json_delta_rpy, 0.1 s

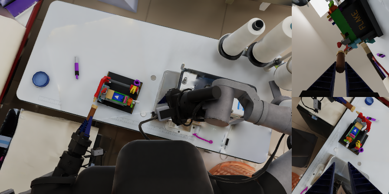R 275 -56 240, 2 58 -81, 94 27 22, 31. L 246 227 132, 91 -41 0, 24 53 -81, 22. Camera 145 -1 1159, 18 0 -98, 0 -100 0

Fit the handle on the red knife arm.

{"left": {"position": {"x": 0.5, "y": 1.2, "z": -0.6}, "rotation": {"roll": -0.5, "pitch": 0.4, "yaw": 0.2}, "grip": 0.00}}
